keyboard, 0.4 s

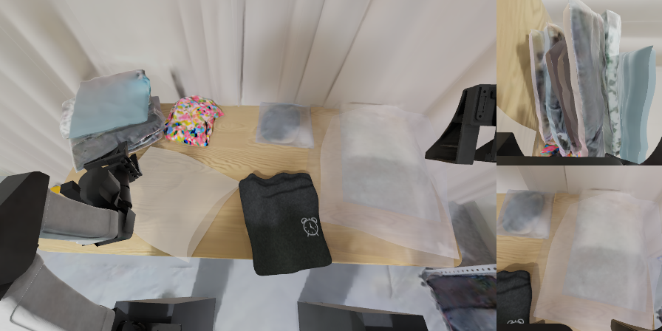R 345 268 191, 2 76 65, 100 0 -3, 73. L -353 473 357, -46 14 88, -6 -99 13, 50. Camera 571, 0 84 54, 100 0 0

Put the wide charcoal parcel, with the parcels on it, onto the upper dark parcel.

L> d25 r12 s46 k2 z24
